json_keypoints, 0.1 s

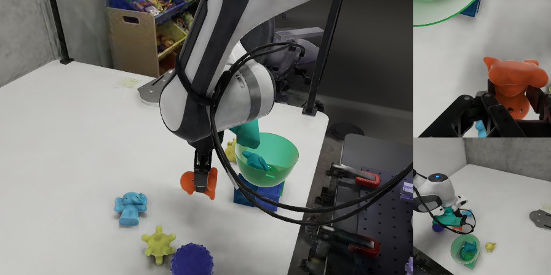R 480 9 115, 6 1 -100, -32 95 -1, 43. Camera 259 519 640, 31 -75 -59, -93 -38 0
{"arm": {"points": [472.5, 8.3, 235.2, 489.9, -20.7, 115.8, 470.0, 39.1, 115.0]}}

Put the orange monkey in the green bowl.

{"arm": {"points": [445.6, -2.5, 283.8, 466.3, -22.5, 164.3, 449.4, 28.1, 164.8]}}
